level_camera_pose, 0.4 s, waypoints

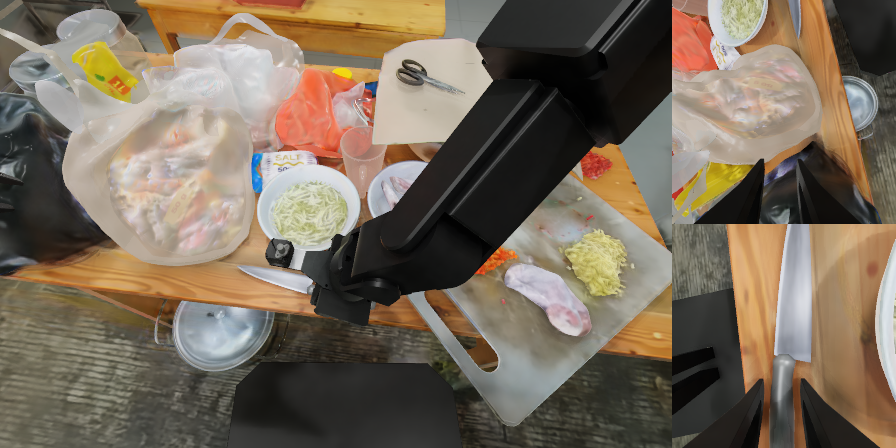R -14 431 132, -37 93 8, 21 0 98, 28. L -326 237 171, 42 85 33, -37 49 -79, 24. Base. Camera 446, 0 87 50, 100 0 0
R496608283463593508521500598028 L419559293542585533463549421024 B500500500

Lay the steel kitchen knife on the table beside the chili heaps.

R496608283464593507521500598002 L419559293542585532463548420026
